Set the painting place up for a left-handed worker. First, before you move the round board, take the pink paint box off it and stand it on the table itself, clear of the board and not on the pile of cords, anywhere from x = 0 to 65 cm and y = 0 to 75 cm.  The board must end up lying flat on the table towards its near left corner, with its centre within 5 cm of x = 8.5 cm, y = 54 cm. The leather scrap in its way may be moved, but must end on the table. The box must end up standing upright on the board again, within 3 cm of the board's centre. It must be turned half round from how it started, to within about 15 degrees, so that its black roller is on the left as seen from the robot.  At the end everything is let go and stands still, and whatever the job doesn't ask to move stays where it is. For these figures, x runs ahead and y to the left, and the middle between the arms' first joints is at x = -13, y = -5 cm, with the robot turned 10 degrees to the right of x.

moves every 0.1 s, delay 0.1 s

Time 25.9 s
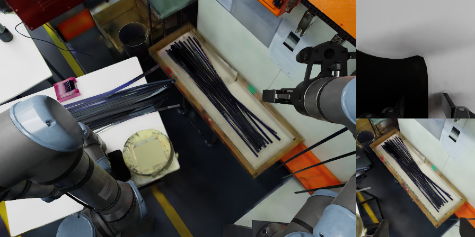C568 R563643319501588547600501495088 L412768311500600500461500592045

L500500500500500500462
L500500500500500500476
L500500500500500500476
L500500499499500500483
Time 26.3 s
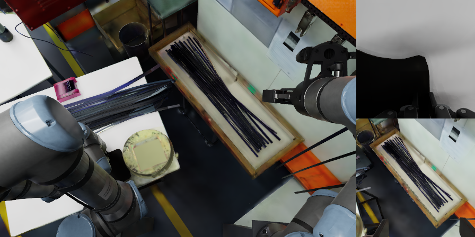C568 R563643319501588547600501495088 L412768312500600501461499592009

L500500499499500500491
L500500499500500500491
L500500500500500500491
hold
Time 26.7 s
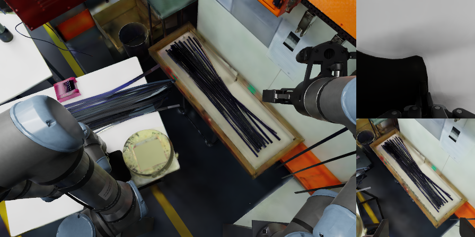C568 R563643319501588547600501495088 L412768311500600500461500592009

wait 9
L494497500
L489495501
L484492501
L483491501
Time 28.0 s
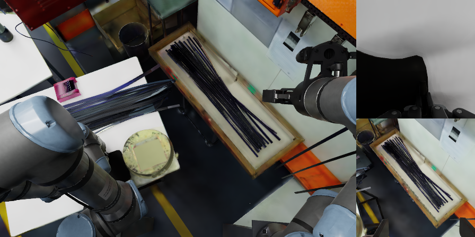C568 R563643319501588547600501495088 L411768311500600500461500592009

L484488500
L485484499
L487482498
L489482498
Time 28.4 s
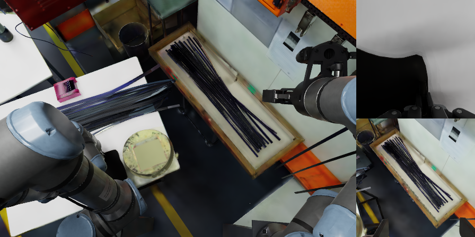C568 R563643319501588547600501495088 L407765311500600500461500592009

L492481497
L496480496
L498478495
L500479495
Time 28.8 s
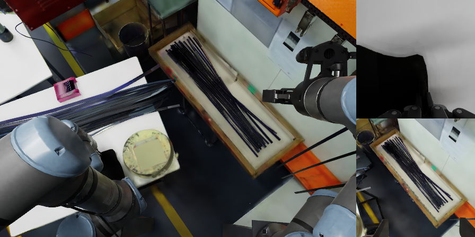C568 R563643319501588547600501495088 L405760311500600500461500592009

L500479495
L501478495
L501477494
L501479495
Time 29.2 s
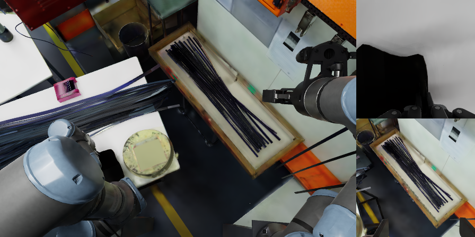C568 R563643319501588547600501495088 L406755309500600500461500592009

L501479494
L501478494
L501477494
L501479495
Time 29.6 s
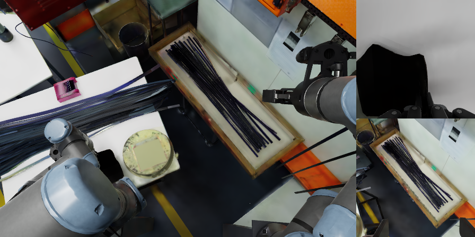C568 R563643319501588547600501495088 L406750308500600500461500592009

L502478495
L502478494
L502477494
L501479494
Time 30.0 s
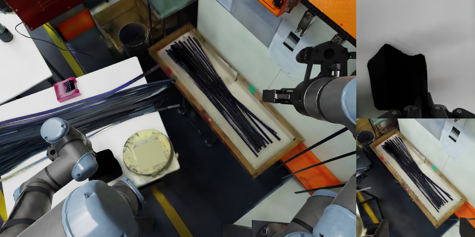C568 R563643319501588547600501495088 L406745307500600500461500592009

L501478494
L501478494
L502477494
L502479495
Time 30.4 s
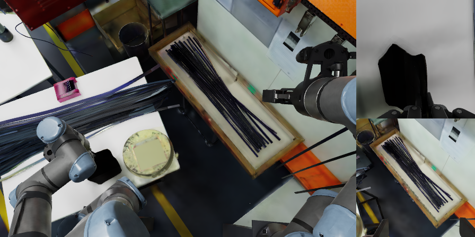C568 R563643319501588547600501495088 L407740305500600500461500592009

L502478494
L501478494
L501477494
L501479494
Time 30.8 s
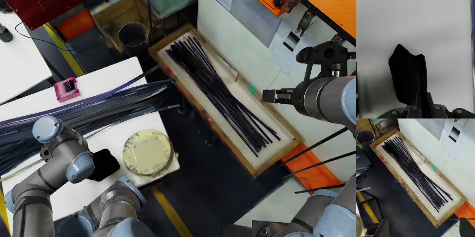C568 R563643319501588547600501495088 L407735304500600500461500592009

L501478494
L502478494
L502477494
L502479495
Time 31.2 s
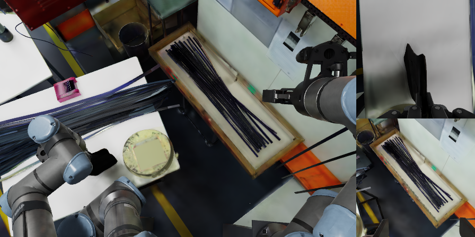C568 R563643319501588547600501495088 L408730302500600500461500592009

L501484496
L500489497
L500494498
L500497499
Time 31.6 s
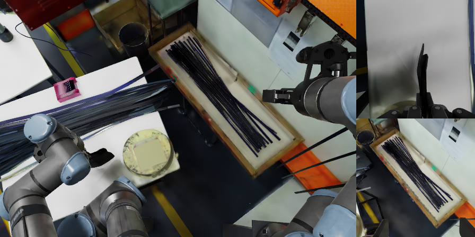C568 R563643319501588547600501495088 L408726301500600500461500592009

hold
hold
hold
hold
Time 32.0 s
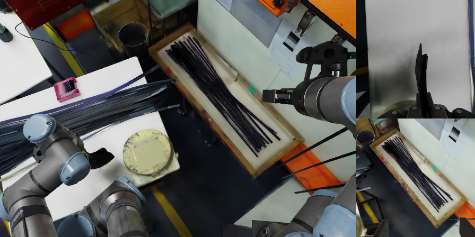C568 R563643319501588547600501495088 L408725301500600500461500592009

hold
hold
L498497504
L494491513
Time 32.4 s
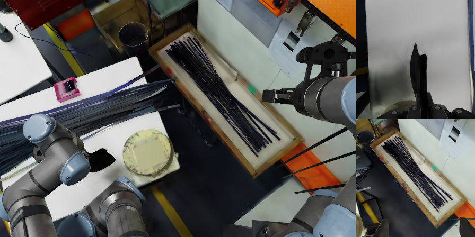C568 R563643319501588547600501495088 L408725301500600500461500592009

L488482528
L481474547
L475467569
L471465590
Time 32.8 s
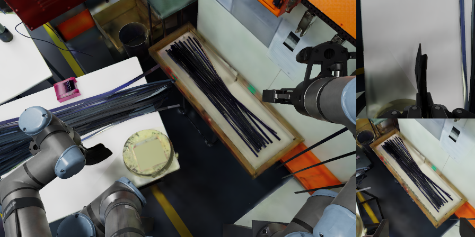C568 R563643319501588547600501495088 L405721307500600500461500592009

L470467611
L473475629
L481484604
L486494613
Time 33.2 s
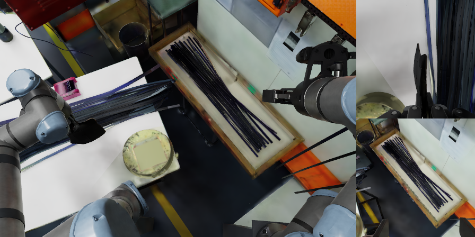C568 R563643319501588547600501495088 L398713331500600500461500592009

L493505620
L500516631
L503516605
L510525605
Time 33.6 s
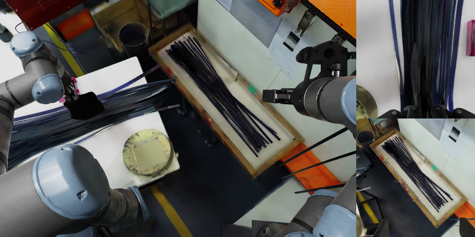C568 R563643319501588547600501495088 L395712359500600500461500592009

L516531600
L520535596
L521535586
L519530566
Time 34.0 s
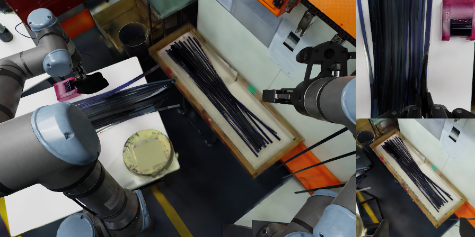C568 R563643319501588547600501495088 L398719383500600500461500592009

L514522544
L509514525
L505508513
L502504506
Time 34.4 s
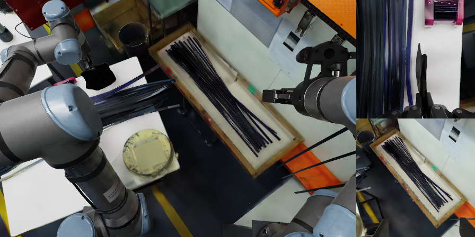C568 R563643319501588547600501495088 L402724396500600500461500592009

L501502503
L501502502
hold
hold
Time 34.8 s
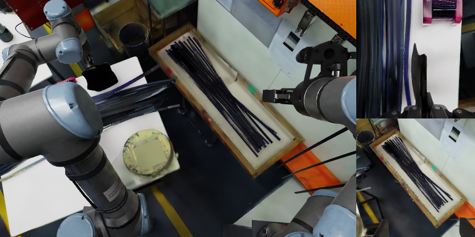C568 R563643319501588547600501495088 L402725397500600500461500592009

hold
hold
hold
L497507506
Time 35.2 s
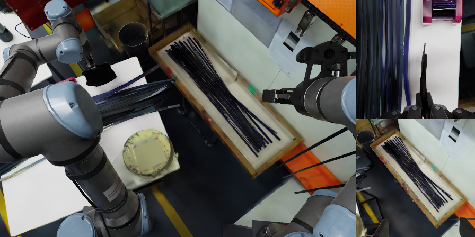C568 R563643319501588547600501495088 L402725397500600500461500592009

L490527523
L481556545
L473586564
L468610572
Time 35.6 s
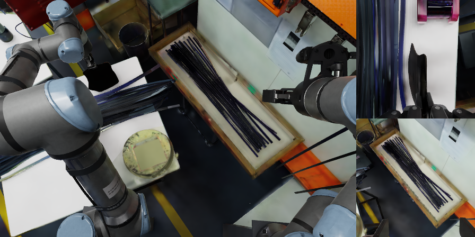C568 R563643319501588547600501495088 L400733404500600500461500592009

L474593557
L476593550
L482576537
L487555525
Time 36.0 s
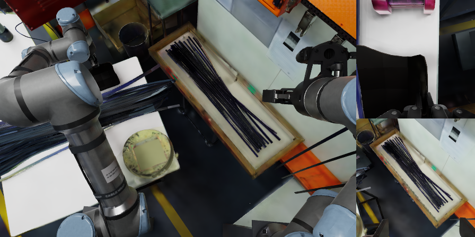C568 R563643319501588547600501495088 L394754417500600500461500592009

L491535515
L495519508
L497509503
L498504501
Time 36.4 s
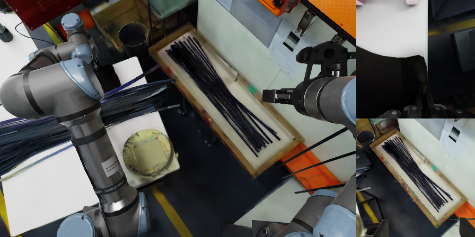C568 R563643319501588547600501495088 L392764422500600500461500592009

L498502500
L498501500
hold
hold
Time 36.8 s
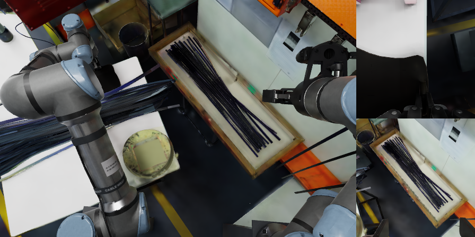C568 R563643319501588547600501495088 L392765422500600500461500592009

hold
hold
hold
hold
L501500500500500500526
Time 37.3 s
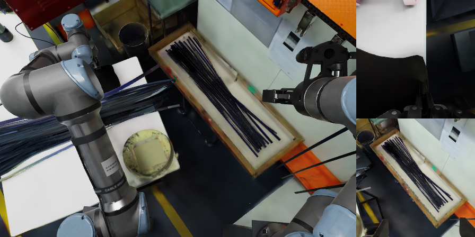C568 R563643319501588547600501495088 L392765422500600500461500592009

L501500500500500500526
L501500500500500500526
L500500500500500500526
L500500500500500500519
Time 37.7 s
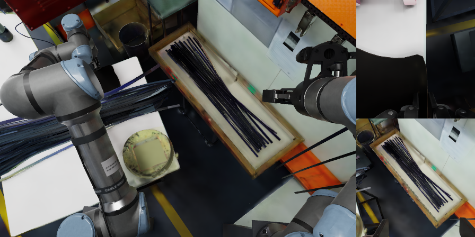C568 R563643319501588547600501495088 L392765422500600500461500592022

hold
hold
hold
hold
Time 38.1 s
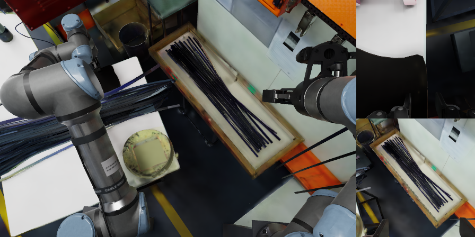C568 R563643319501588547600501495088 L392765422500600500461500592035

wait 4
L500494500500500500526
L500488500500500500526
L500482500500500500526
L500480500500500500526
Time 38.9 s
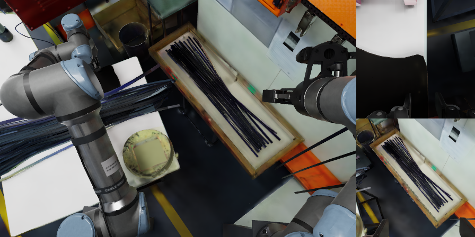C568 R563643319501588547600501495088 L392765422500600500461500592040

L500478501500500500540
L500477501500500500528
L500476501500500500527
L500478501500500500527
